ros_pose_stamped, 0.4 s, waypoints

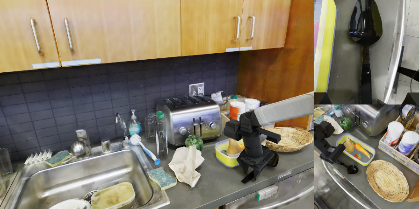R 422 81 17, 6 -39 -92, -99 -17 1, 41. Camera -3 607 532, 89 -32 -33, -36 -93 -6
pose: {position: {x: 0.4215, y: 0.0814, z: 0.0166}, orientation: {x: 0.750, y: -0.630, z: 0.150, w: 0.132}}
gripper: {position: 0.0412}

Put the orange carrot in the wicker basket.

pose: {position: {x: 0.4211, y: 0.0814, z: 0.0474}, orientation: {x: 0.753, y: -0.628, z: 0.147, w: 0.129}}
gripper: {position: 0.0403}
